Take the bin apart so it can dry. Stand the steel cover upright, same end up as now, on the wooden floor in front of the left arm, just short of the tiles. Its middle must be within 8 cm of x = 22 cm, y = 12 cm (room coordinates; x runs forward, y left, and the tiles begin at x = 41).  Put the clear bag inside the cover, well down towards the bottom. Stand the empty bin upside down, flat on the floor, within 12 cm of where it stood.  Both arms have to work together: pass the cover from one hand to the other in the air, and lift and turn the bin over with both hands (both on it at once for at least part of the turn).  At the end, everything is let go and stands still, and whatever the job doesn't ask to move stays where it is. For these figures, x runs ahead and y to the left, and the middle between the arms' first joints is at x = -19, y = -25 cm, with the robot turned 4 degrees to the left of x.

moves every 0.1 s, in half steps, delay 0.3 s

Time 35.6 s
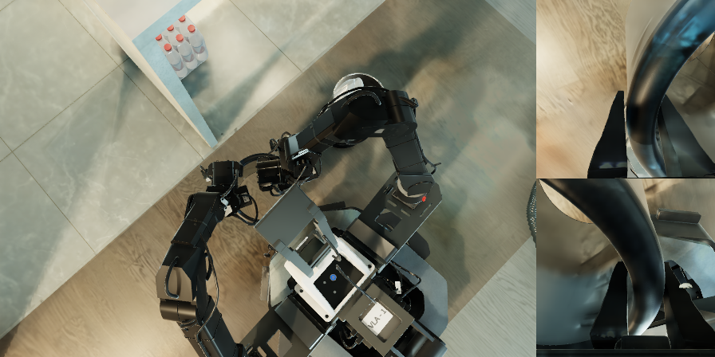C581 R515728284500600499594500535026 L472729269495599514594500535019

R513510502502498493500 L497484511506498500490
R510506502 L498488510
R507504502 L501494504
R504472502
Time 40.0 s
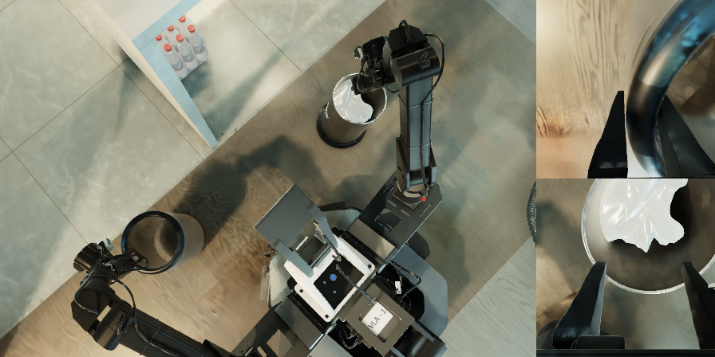C581 R572752367492596525595500530051 L386775223490599511574500567019

R509508521 L496514487
R508508523 L497510491
R509508524503502500500 L497510491
R508506520 L502510490
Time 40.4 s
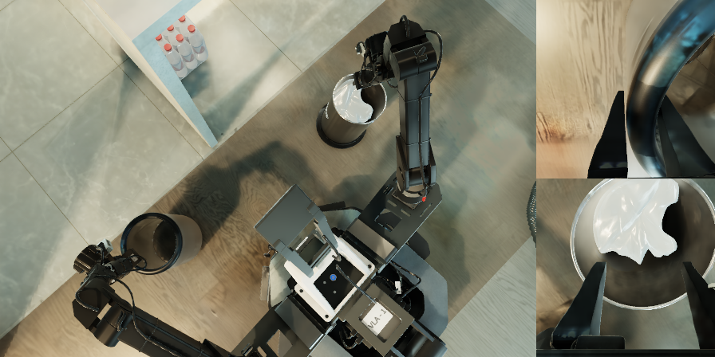C581 R575755372491596526595500530051 L384780221489599511574500568019

R507506519 L502510490
R507506519 L500508492
R507506519 L502510490
R507504516 L502508490
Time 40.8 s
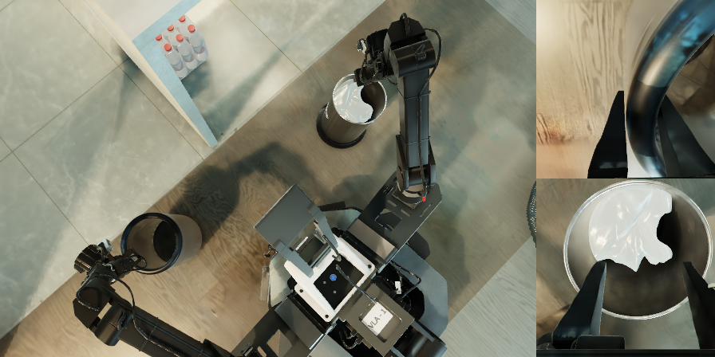C581 R576756376492596527596500530051 L383781222489599511574501568019

R504502510 L502508490
R503500506 L502508490
L502508490
L502508490
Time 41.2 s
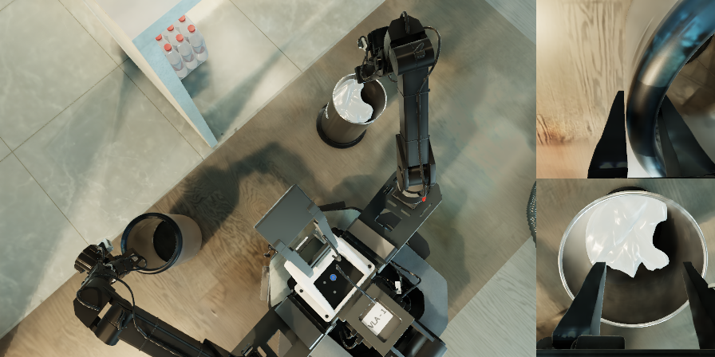C581 R577758378492596527596500530051 L383781222489599511574500568019

L502508490
L502508490
L502506493
L502504496
L502504496
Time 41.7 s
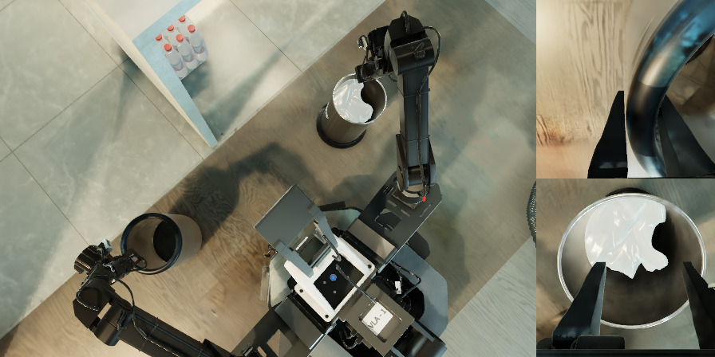C581 R577757378492596528596500530051 L383781221489599512574500568019

L502504496
L502502496
L502502496
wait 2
R501528499503498500500 L499502499500500500534
R501558499503496500500 L499502499500500500534
R502578490497494500500 L502500496499498499526
R500580489494494500500 L503498500499500499507
R497574500
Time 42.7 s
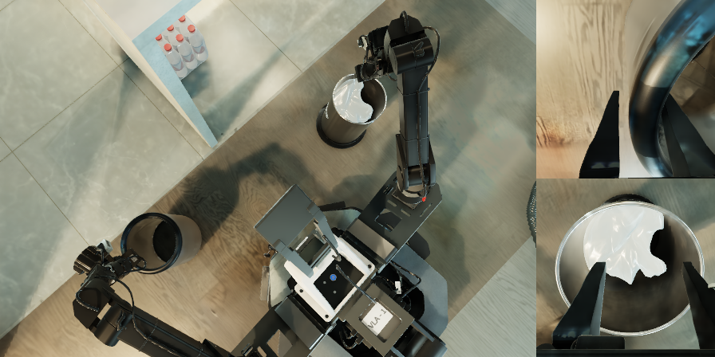C581 R577762380491595530595499530051 L383782221489599512573500568045

R494574505
R491564511 L503468500
R491558508 L506440497
R493548510 L503426497
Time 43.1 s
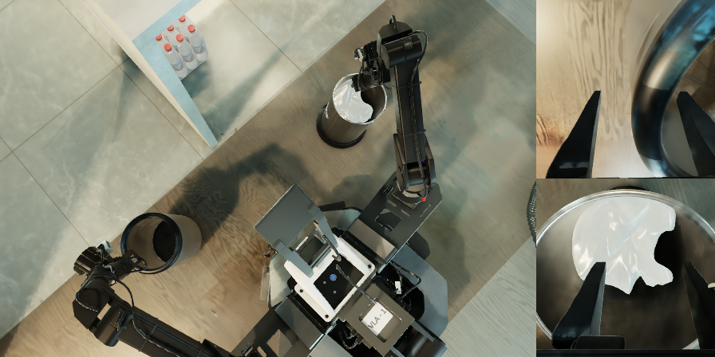C581 R578777379490596527594500533051 L383782221490599512573499568052

R491542508 L508426500504500504500
R491538508 L520430503504502504500
R493532507 L522438506506502503500
R496518504503500500460 L526444519510504507500
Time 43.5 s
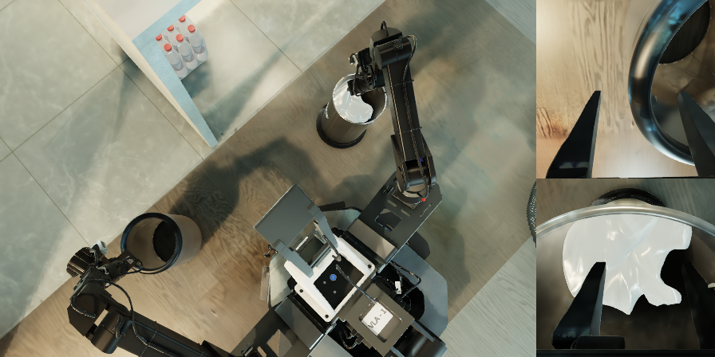C581 R577787380490596527594500533051 L384770220489599512573500568052

R496506504503500500460 L536450529512506510500
R494500503500498500462 L544452532515508510500
R494500500500500500481 L543454531515508510500
R496498501501500501486 L528474518508504506500
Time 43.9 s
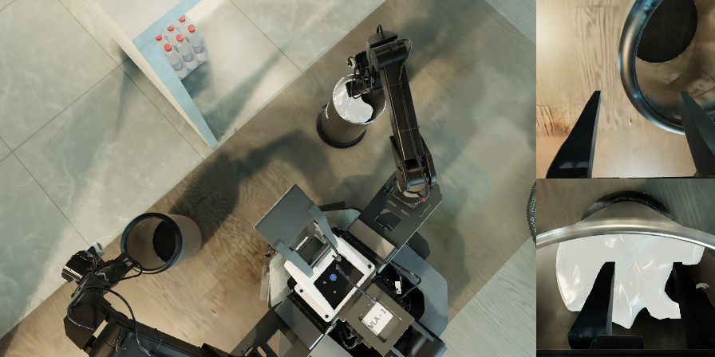C581 R577791381490596528594500533019 L388758223484597518575500566052

R494498500500500500486 L525478518507504504500
R496498501501500499486 L525476518508504506500
L529474519508504506500
L517482515504502504500
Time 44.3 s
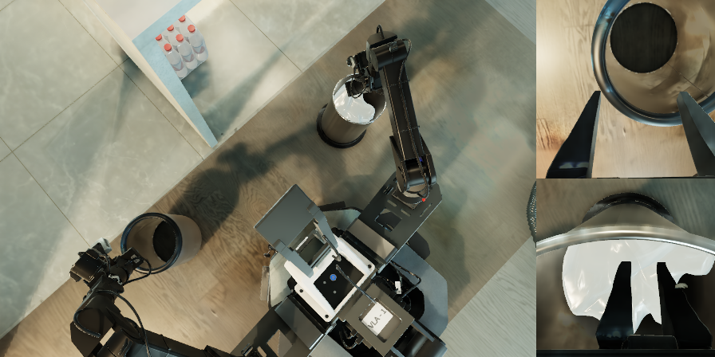C581 R577791381490596528594500533014 L394752227479594526577500564052

L515486510503502503500
L514486509506502503500
L514488509
L512488510503502503500
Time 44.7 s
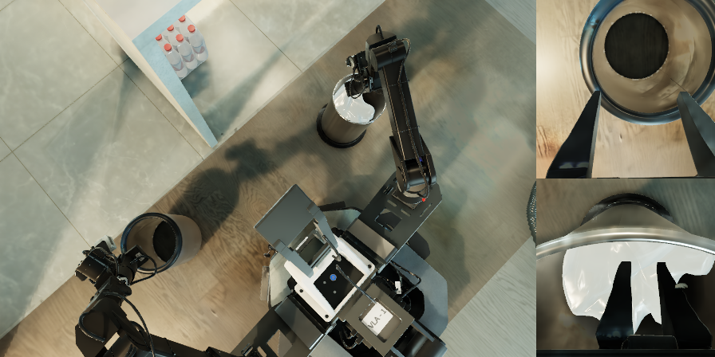C581 R576791381491596528594500533014 L397747230476592530578500562052

L512488510504502504500
L514490509
L513490507504502502500
L510492507
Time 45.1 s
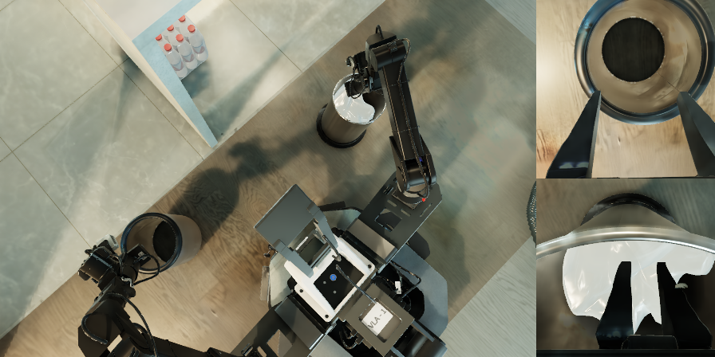C581 R576791381491596528594500533014 L399745232474591533579500561052

L506496503
L503498503
L504500502
L503500503
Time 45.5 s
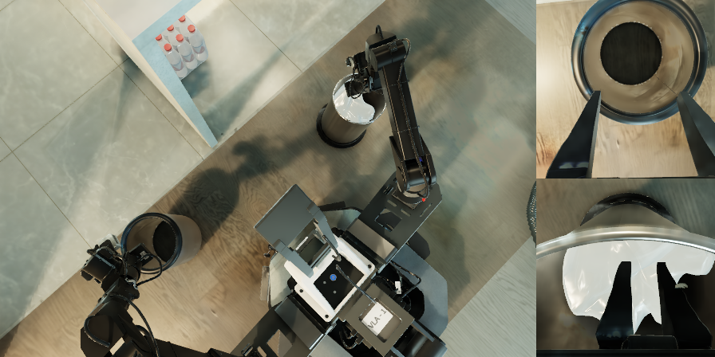C581 R576791381491596528594500533014 L400744233473590535579500561052

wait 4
R501470499
R502440496
R501422499
R506446500
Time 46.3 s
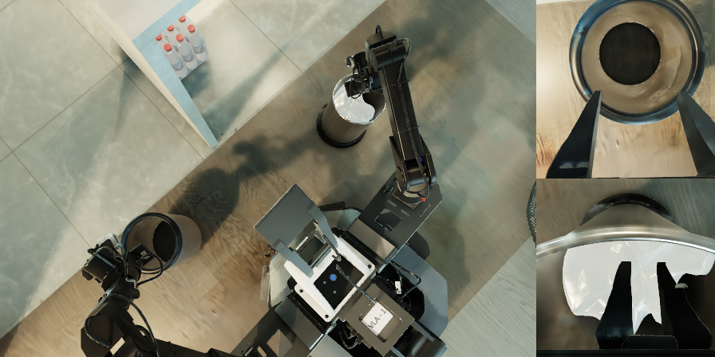C581 R576790381491596528594500533014 L401744233474590535579499561052

R506450497
R506440495
R504422499
R504444504
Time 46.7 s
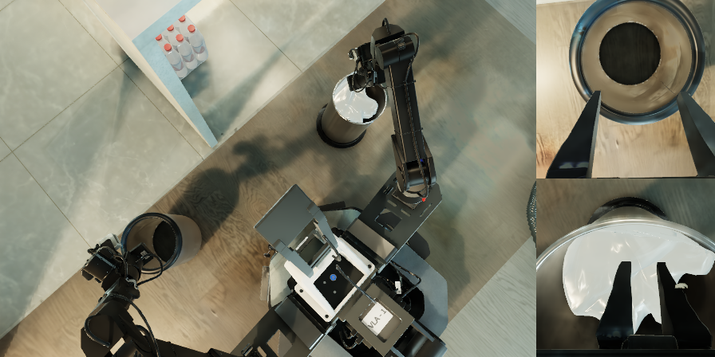C581 R576778381491595528594499533014 L401744233474590535579499561052

R504448502
R506442495
R504422502
R503444506
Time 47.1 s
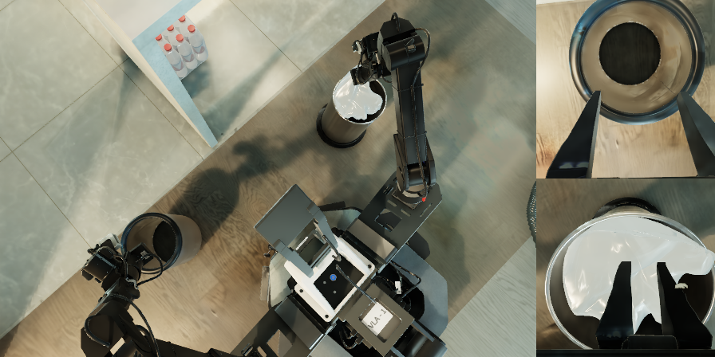C581 R576766380491596528594499533014 L401744233474590535579499561052

R503446506
R503438500
R503422503
R501442510
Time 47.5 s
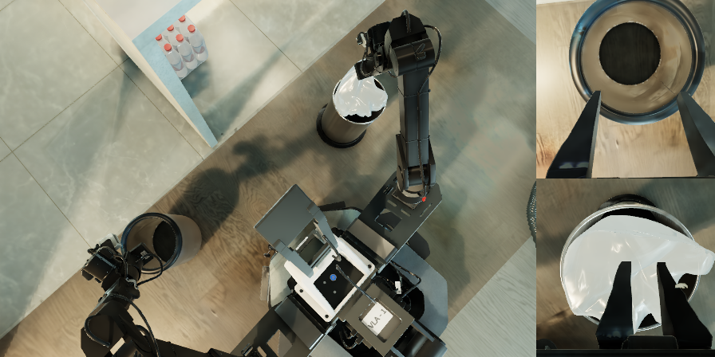C581 R576754380491596527594500533014 L401744233474590535579499561052

R503446506
R503438500
R503420503
R503442509
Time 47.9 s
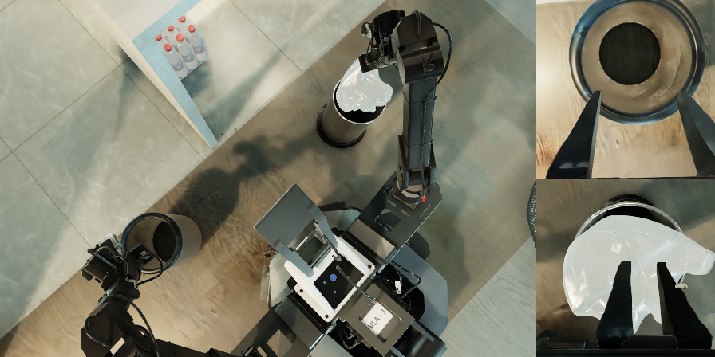C581 R576743380491596527594500533014 L401744233474590535579499561052

R503446506
R503438500
R503422503
R503440509
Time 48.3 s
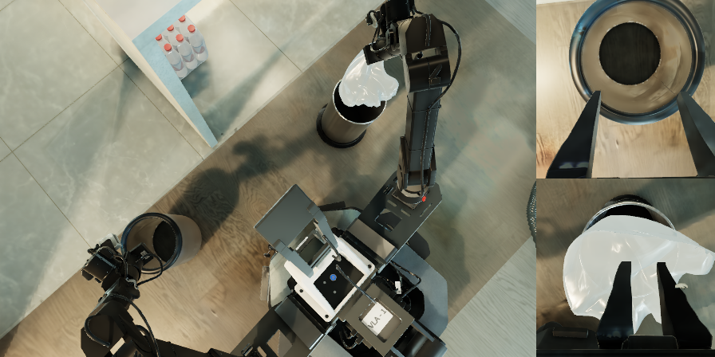C581 R576731380491596527594500533014 L401744233474590535579499561052

R494446497
R486440485499498501490
R482434484
R471450478
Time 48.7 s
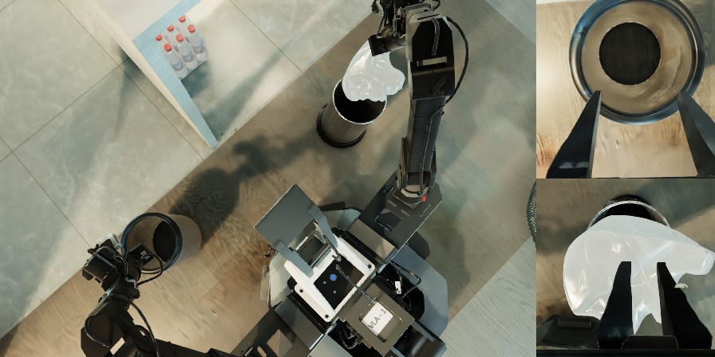C581 R576719380491596527594499533014 L401744233474590535579499561052

R460472461501496499490
R448488448500494500490
R445496445499494501490
R446500446499494501490
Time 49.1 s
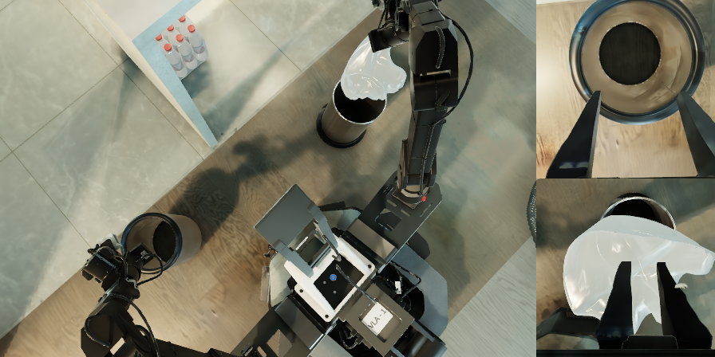C581 R570709375490595529594499534014 L401744233474590535579499561052

R448502448499494501490
R446502449500494500490
R445500448500492500490
R443500446499492501490
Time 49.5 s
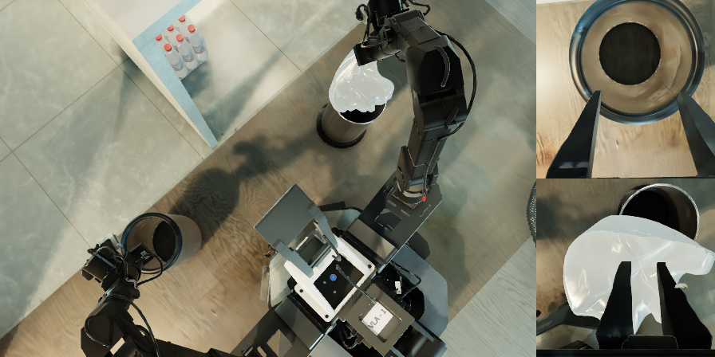C581 R560708365489595528593500536014 L401744233474590535579499561052

R445500448499492501490
R445504448500492500490
R445508448500494500490
R446514446499492501490
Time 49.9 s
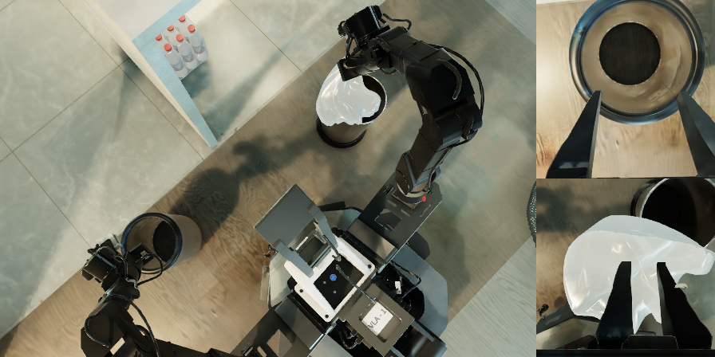C581 R549708355489596527592500539014 L401744233474590535579499561052

R448518448499492501490
R449522449497492500490
R448528450497492500490
R452536452497494500490
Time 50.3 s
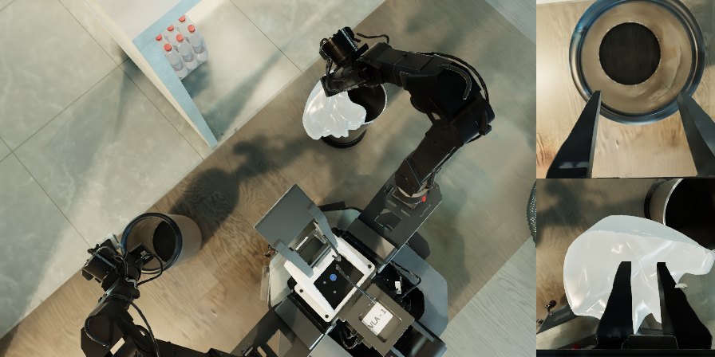C581 R539710345488595528591499541014 L401744233474590535579499561052

R453542451499494499490
R457546455499494499490
R457550455496494498490
R462554459
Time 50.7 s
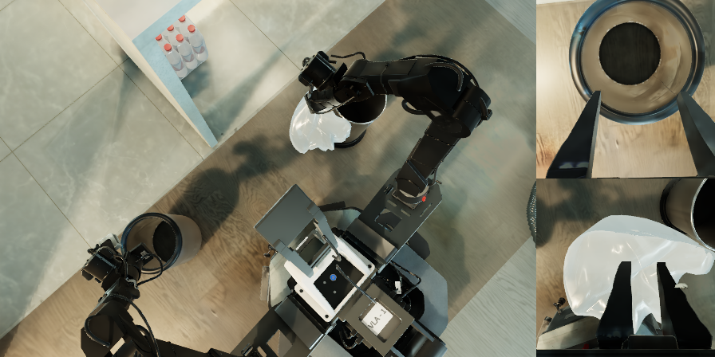C581 R529716336486595528590500543014 L401744233474590535579499561052

R462554459499494499490
R464554459500494497490
R464554459
R462556459
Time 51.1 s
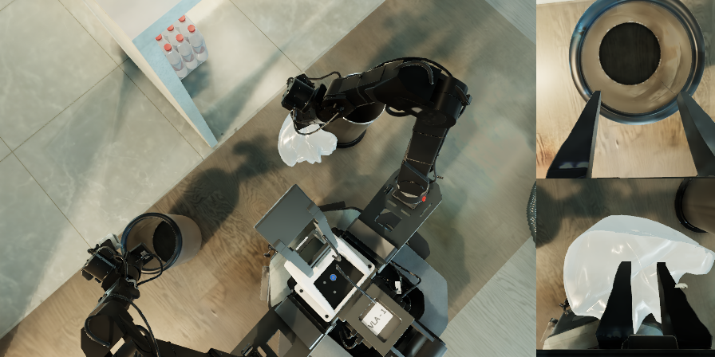C581 R521725328485595527589501545014 L401744233474590535579499561052

R463556461499494499490
R463554461499494499490
R463554461
R463554461
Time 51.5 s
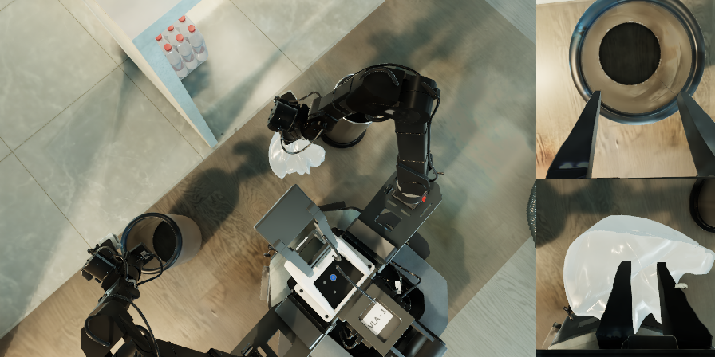C581 R513735321485595527588501547014 L401744233474590535579499561052

R460554461499496499490
R460552461
R460554461499496499490
R459554462
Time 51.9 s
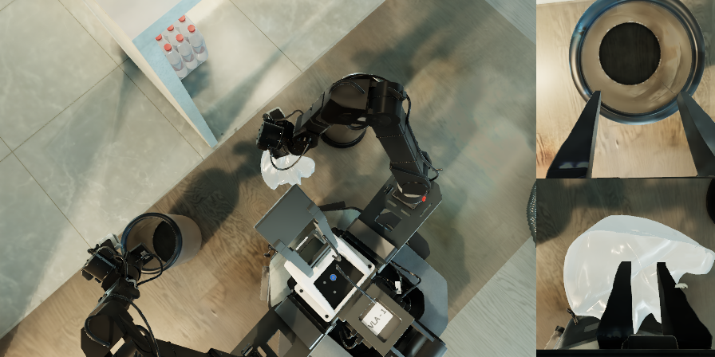C581 R506745313485595526588500548014 L401744233474590535579499561052

R460554464500496500490
R460552464 L527508508499502501500
R461552462 L552516517497504500500
R460552461500496500490 L570522522497506497500
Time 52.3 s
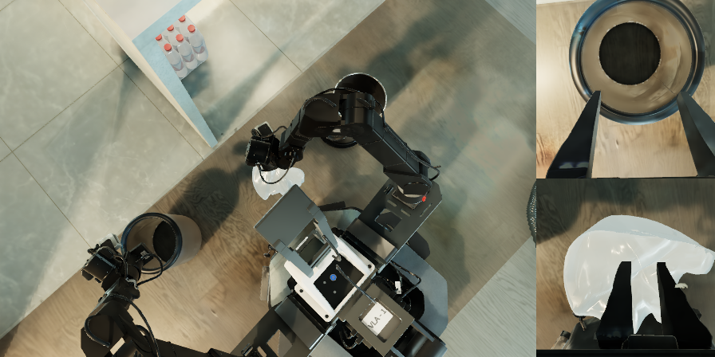C581 R498755306485595526587500550014 L401744233474590535579499561052

R460554461 L566522520
R459554462 L567522519499506499500
R460554464500498500490 L567524519497506497500
R463556464500496497490 L567524519497506497500
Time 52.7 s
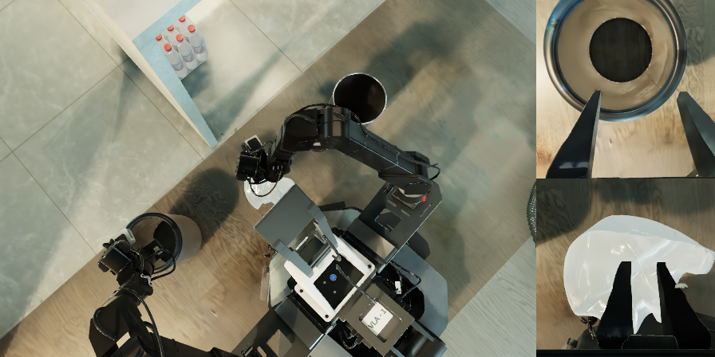C581 R491765299484595525586500551014 L411747237474590535580500560052

R467558465 L569524520497506497500
R473564471 L569524520497506497500
R478568477 L567524519497506500500
R489544488 L542516510
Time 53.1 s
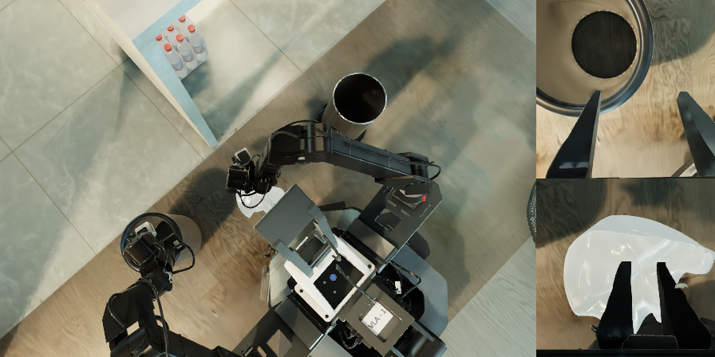C581 R483775292484595525585500552014 L424751241477591535582499557052

R497542494 L538514508499504499500
R497542500500498503490 L537514509499502499500
R499546501 L542514512
R506534503 L527512505
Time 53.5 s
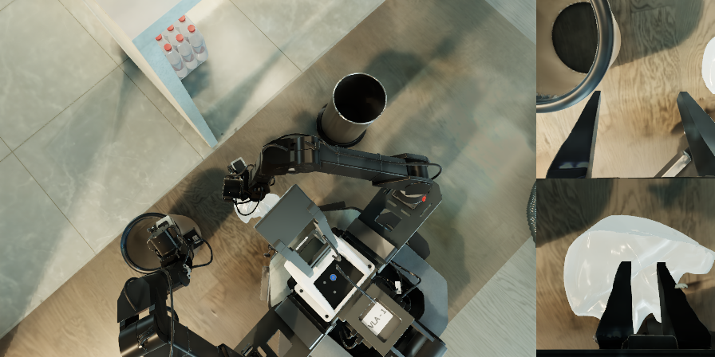C581 R481785289485596525585500553014 L434754244477591534583500555052

R506522503 L520508503497504500500
R500514503 L518508505
R498510504 L521508505
R498510504 L518508505
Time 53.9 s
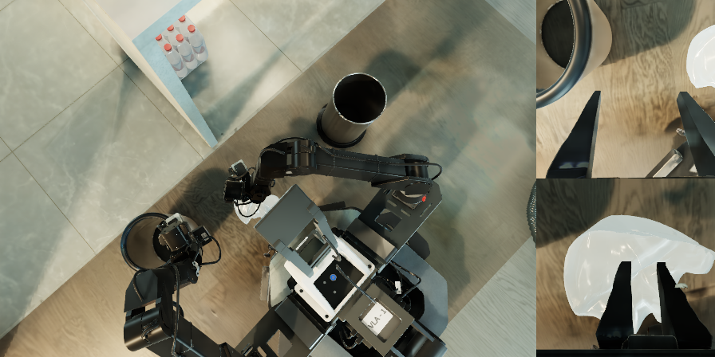C581 R481791288484595525584500554014 L439756246479592534584499554052

R503512503 L514506503
R503512503 L514506503
R501512504 L514506503
R501512504 L514506503
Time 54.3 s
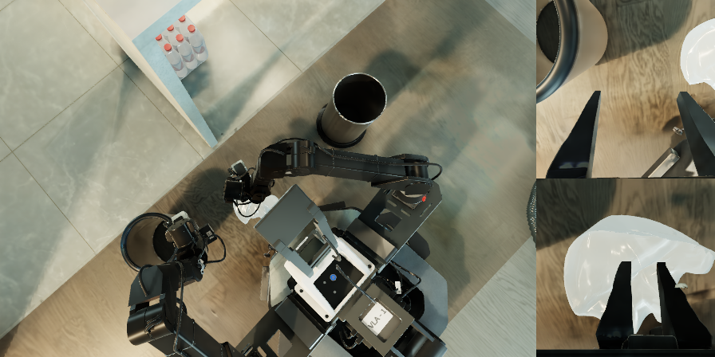C581 R480792288483595525584501554014 L443757247479592534585499553052

R501508504 L508504500
R503506503 L503502497
R501504504
R501504504
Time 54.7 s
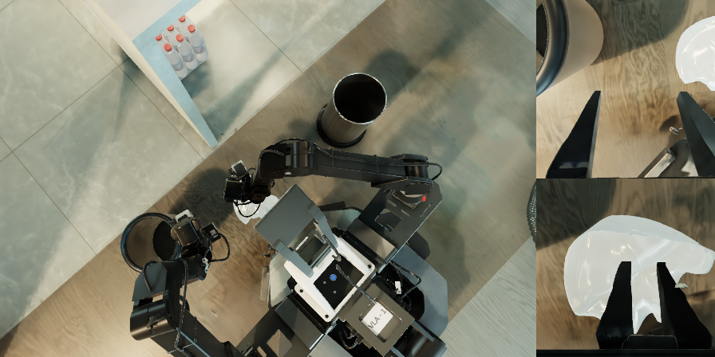C581 R480793288483595525584500554014 L445758248480592534585499553052

R503504503
R503504503
hold
hold
hold
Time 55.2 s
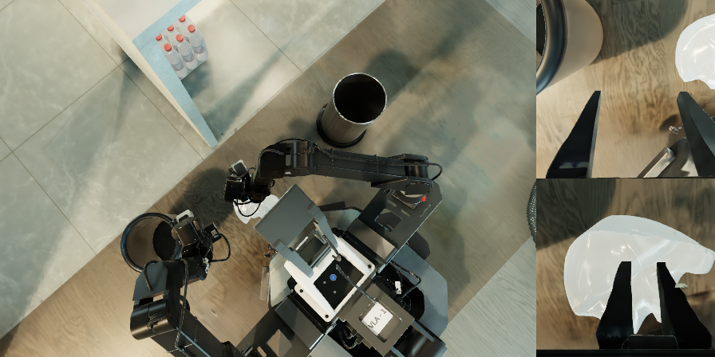C581 R480793289483595525584500554014 L446758248480592534585499553052

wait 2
R500500500500500500537
R500500500500500500537
R500500500500500500528
R500500500500500500508
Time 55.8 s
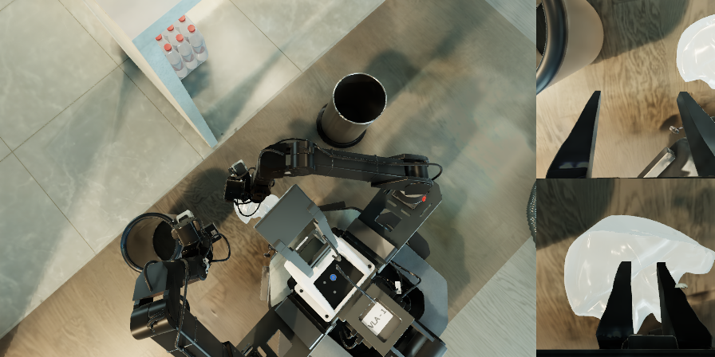C581 R480793289484595525584500554022 L445758248479592534585500553052

hold
hold
hold
R506472495
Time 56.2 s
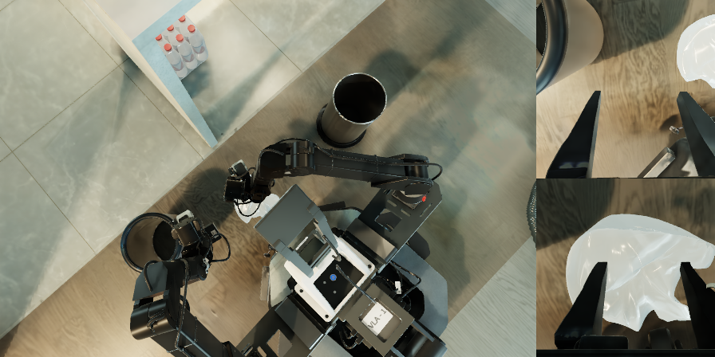C581 R480793289484595525584500554049 L445758248479592534585500553052

R509442489
R507422487
R517422495499502501500
R535430508499506499500
R532456511
R535472519499504499500 L519506520
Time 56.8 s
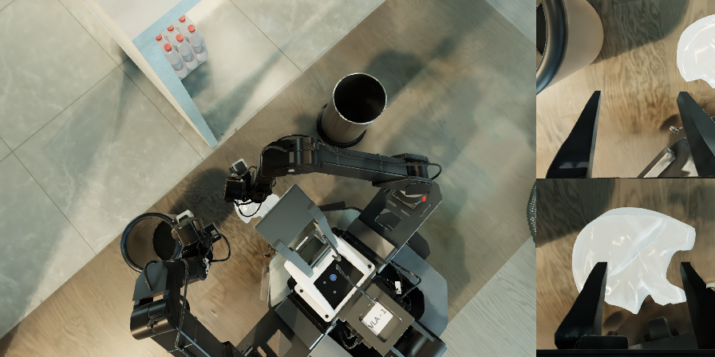C581 R482782287483595525585502553049 L445758248479592534585500553052

R546478531496508498500 L540510539
R557480543496512498500 L554512554
R552476547497512500500 L552512555
R554478543497512500500 L551512554
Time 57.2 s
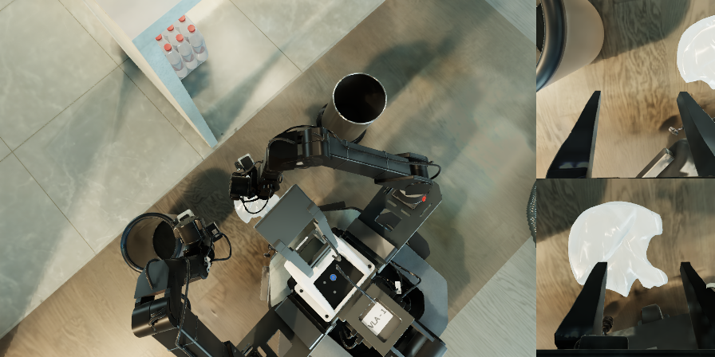C581 R490775291486596524587500550049 L449759251479592533584500554052

R555478541496512498500 L552512552
R554478543496510498500 L554512554
R553478544497510500500 L552510555
R554478543497512500500 L551510554
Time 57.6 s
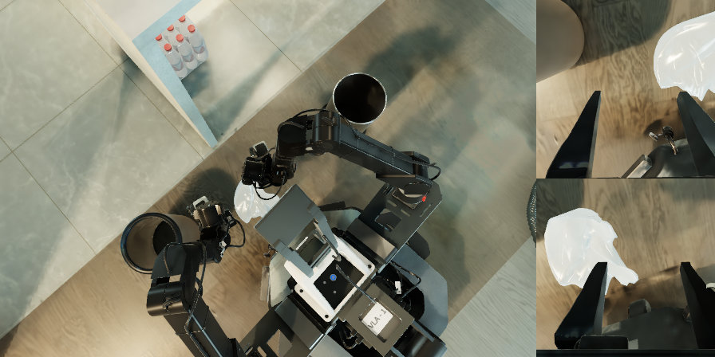C581 R500771299488597522590502543049 L458762260479592533584500554052

R555478541496512498500 L551510554
R554478543499512499500 L552512552
R553476544499512499500 L554512554
R533484524497506500500 L533506535
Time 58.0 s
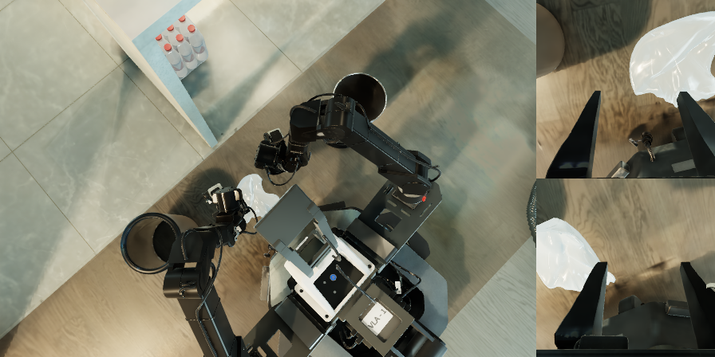C581 R510768308490598520593502536049 L468764270479592533584500554052

R529486522499506501500 L529504531
R530486523499506501500 L529504531
R535486528499508499500 L532504536
R519490518 L523504522
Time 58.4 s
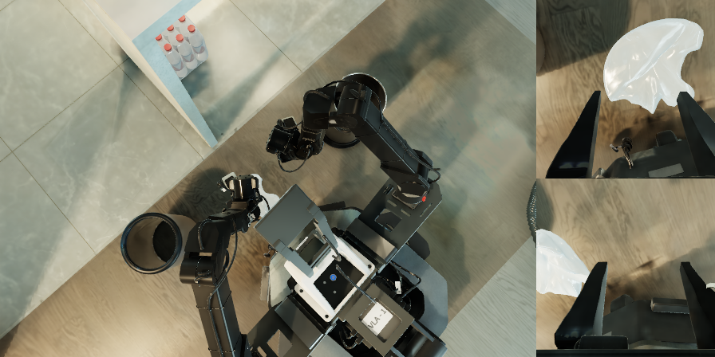C581 R517765313491598518595503531049 L475766277479592533585500553052

R517492512 L516502517
R518492510499502499500 L515502516
R518492513500506500500 L518502519
R514492512 L515502516
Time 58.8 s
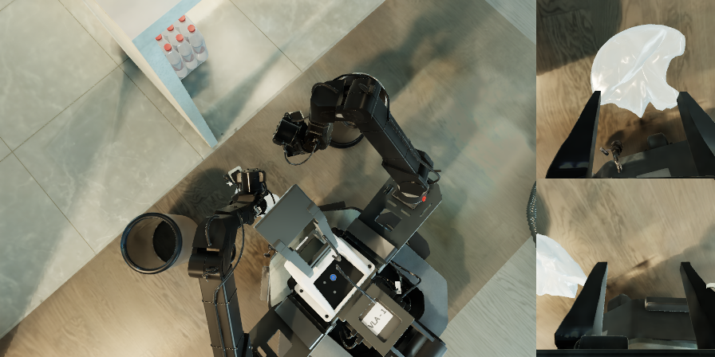C581 R522763317492598518596503528049 L479767282479592533585500553052

R514494509 L514500515
R511494509499502501500 L512500513
R511494509 L514500515
R511492509500504500500 L512500513
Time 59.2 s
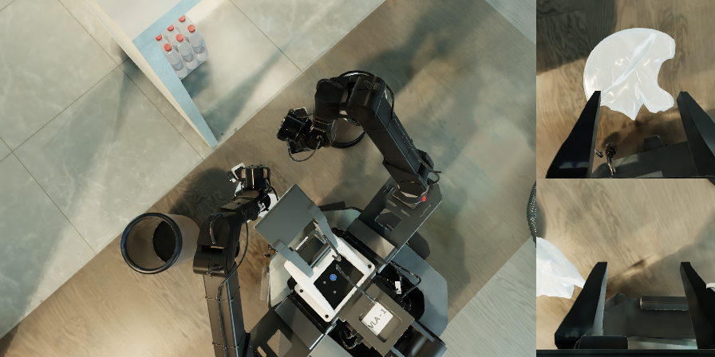C581 R525762320493598518597502526049 L482768284479592533585500553052

R505494506 L508500509
R503496503 L504498504
hold
hold
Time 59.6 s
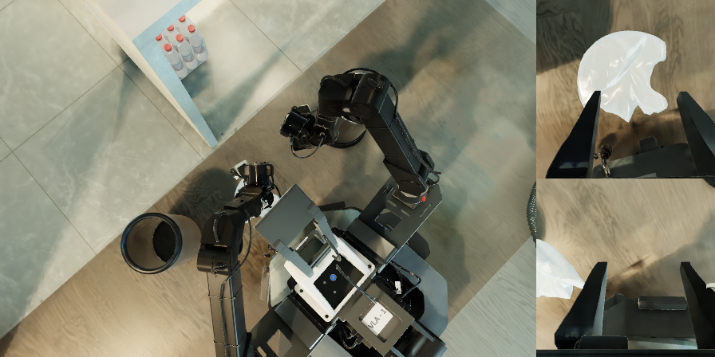C581 R526761321492598518597503524049 L484768286480592534585500553052

hold
hold
hold
hold
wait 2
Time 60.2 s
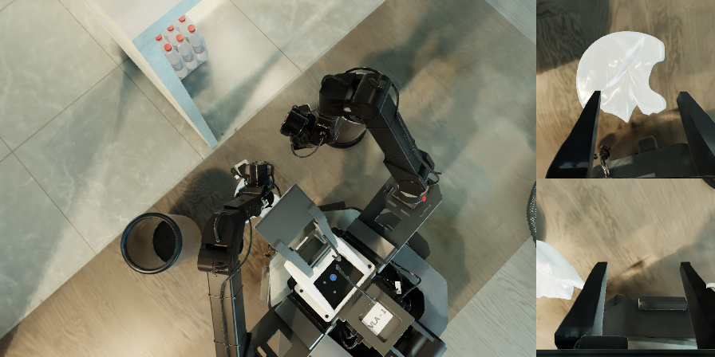C581 R527761321493598518597503524049 L484768286480592534585499553052

hold
L500528500
L497556500
L497576497
L492574497
L492546500
L493536504
L491534508
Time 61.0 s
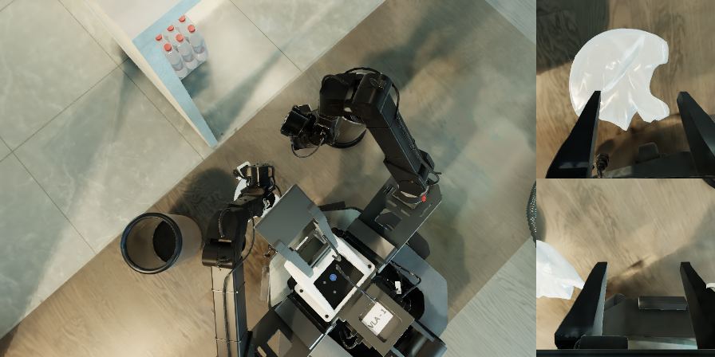C581 R527761321493598518597503524049 L484779286479592533585500553052

L490534510
L490536501
L493520501
L494514503
